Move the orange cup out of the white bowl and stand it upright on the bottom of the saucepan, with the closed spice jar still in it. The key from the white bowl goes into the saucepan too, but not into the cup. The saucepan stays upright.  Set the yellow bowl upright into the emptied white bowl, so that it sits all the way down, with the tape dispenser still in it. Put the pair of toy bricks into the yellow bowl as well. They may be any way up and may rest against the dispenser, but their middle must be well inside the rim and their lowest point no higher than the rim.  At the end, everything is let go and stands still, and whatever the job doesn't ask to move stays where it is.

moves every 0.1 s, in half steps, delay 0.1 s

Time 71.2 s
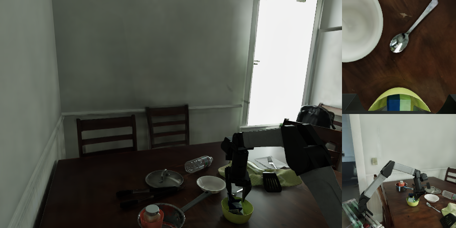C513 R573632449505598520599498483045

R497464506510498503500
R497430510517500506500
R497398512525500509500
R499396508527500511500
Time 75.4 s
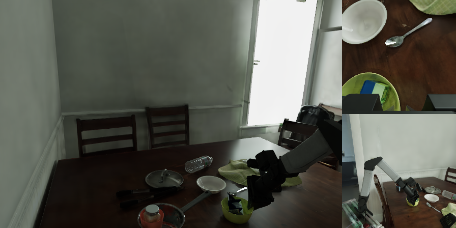C513 R585636443479579558598518510019

R497492508
R500496502
hold
hold
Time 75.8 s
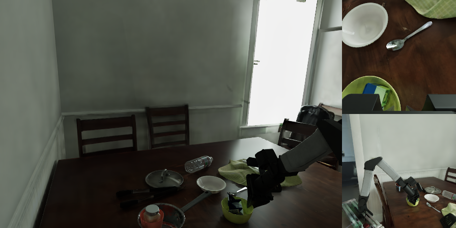C513 R585635444479578559598518510019

hold
R500500500500500500480
R500500500500500500480
R500500500500500500494
hold
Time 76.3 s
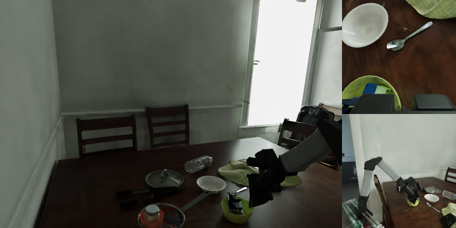C513 R585635444479578559598518510002

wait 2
R500480502506500501498
R500458504512500501498
R499416510524500504498
R497374514533500508498
R493364527539502508498
R488378535535502508498
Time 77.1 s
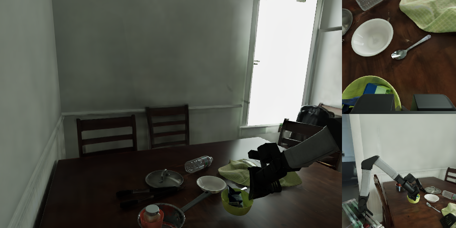C513 R584624446477571566597520512002

R479430564514504503498
R468458591498506500498
R457490624488508497498
R452524632478512496498
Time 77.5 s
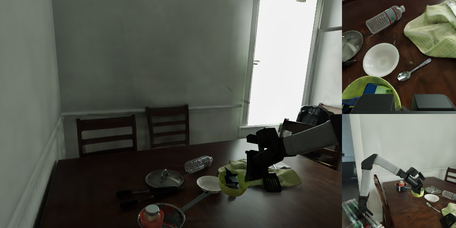C513 R582613458477568570597520513002

R451534618478510496498
R455526606484510498498
R464508579494510499498
R469496561500508502498
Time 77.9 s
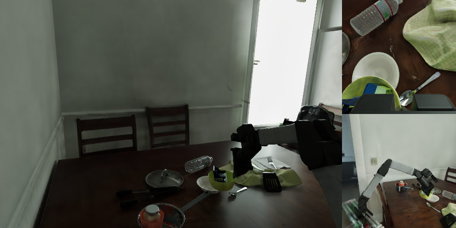C513 R576621477482578559598517507002

R477492530500506502498
R482494514
R486498503
R486502501
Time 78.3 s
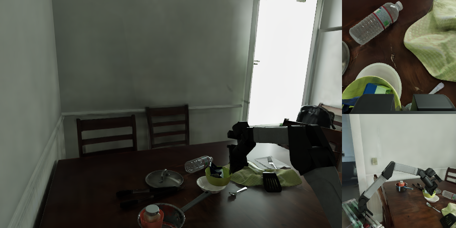C513 R574620483483578560598518505002

R486504499
R488504499
R494502499
hold
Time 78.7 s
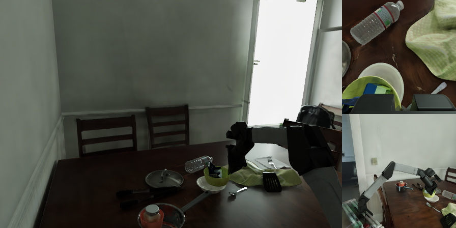C513 R572620482483579560598518504002

hold
hold
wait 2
R493510511
R486520523
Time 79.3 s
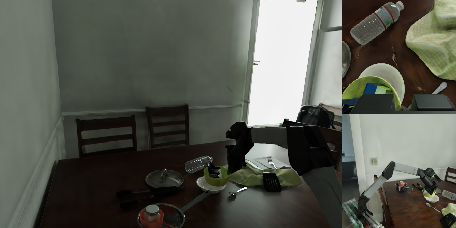C513 R572620483483578560598518504002

R481534530
R479546528
R481550524
R486550521
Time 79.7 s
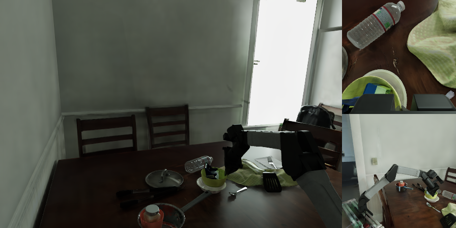C513 R570626488484578560598518503002

R491542513
R493532509
R493516505
R496510502
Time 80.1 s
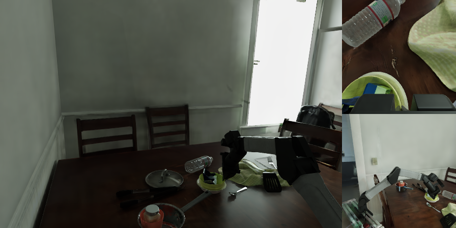C513 R569632490484579560598518503002

R496510500
R496510498
R496508500
R496508498
R496510496
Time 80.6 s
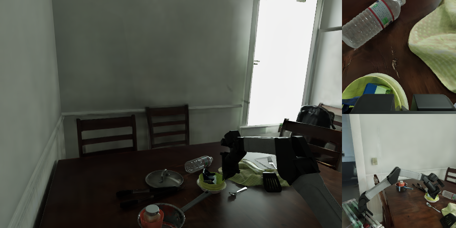C513 R569632491484578560598518503002

R496508496
R499510494
R501510494
R501510494
R503510494
R501510494
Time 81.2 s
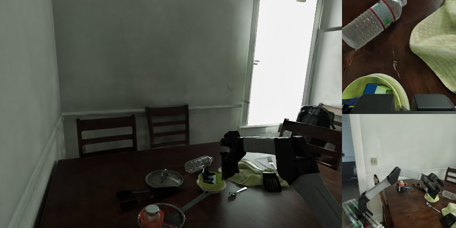C513 R568632491483578560598518504002

R500506496
R500504498
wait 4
R500502498500500500514
R500502498500500500511
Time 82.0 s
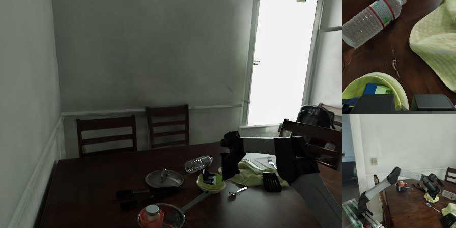C513 R568633490483578560598518503002

R500500498498500500509
R500492502
R498492504
R498492504
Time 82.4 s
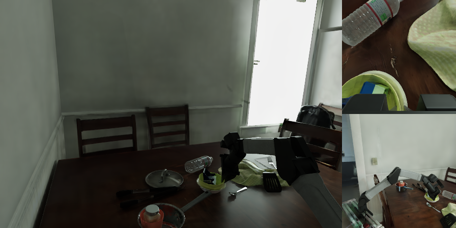C513 R569634490485579560598517503011

R498492504
R497470506506500503500
R497452508510500503500
R497406512517500506500
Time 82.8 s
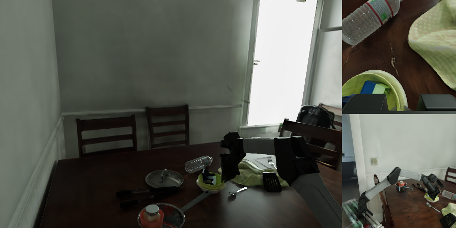C513 R569634490484579559598517503011

R497360514527500507500
R500322504533500510500
R503296492537500512500
R515314453531500509540
R527350416519500506540
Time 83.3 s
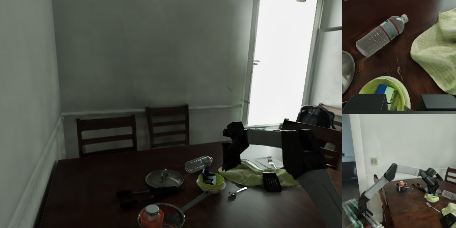C513 R569616489482571568598520505018

R533394399508500503540
R532416403506500503526
R526436426508500503513
R520444446508500503500
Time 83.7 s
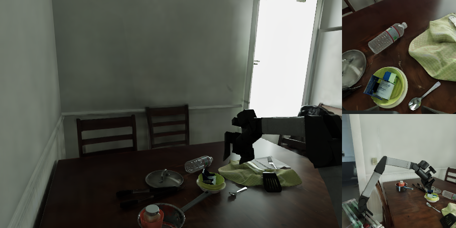C513 R573602475481569569598521506073

R513454469508500503500
R510464483508500503500
R507470487508500501500
R507470489508500501500
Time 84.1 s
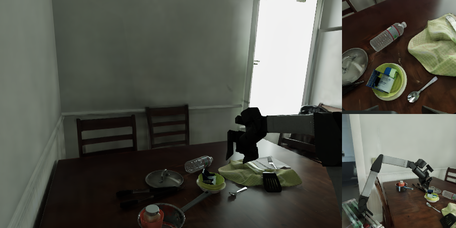C513 R574600471481569570598521506073

R507464491508500503500
R507462493510500503500
R507466495508500503500
R504478496
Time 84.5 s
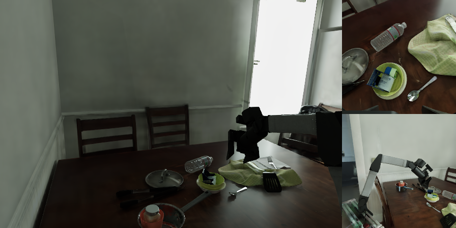C513 R574597470481568571597521506073

R502494498
R502506500
R502508500
R500508500
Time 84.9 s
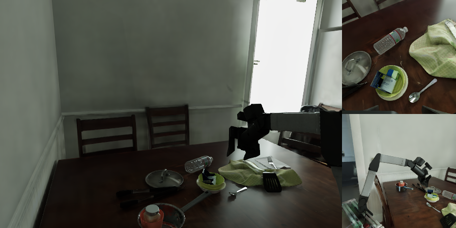C513 R574594470480566572597522507073

R502508500
R502508500
R502508500
R502506500
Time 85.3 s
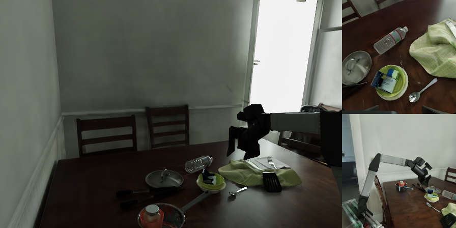C513 R574594469480566572597522507073

R502506500
R502506500
R502506500
R502504500
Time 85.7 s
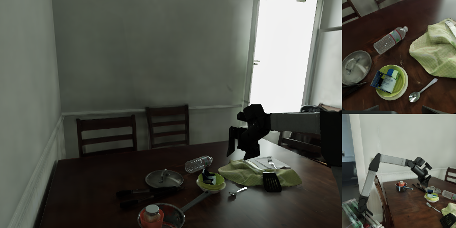C513 R574595469480566572597522507073

R500504500
hold
hold
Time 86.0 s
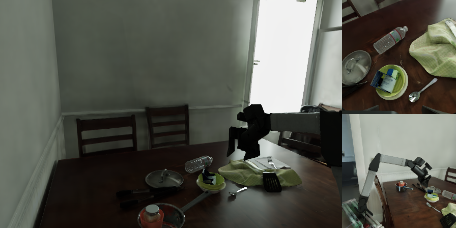C513 R574595469480566572597522507073

done
